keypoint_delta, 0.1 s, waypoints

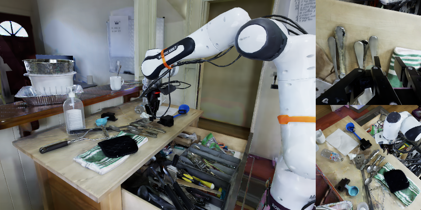R -19 347 879, 0 100 -2, -39 -2 -92, 28. Camera 464, 1 30 95, 100 -2 0

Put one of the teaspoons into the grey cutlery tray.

R454542521501499510500501501
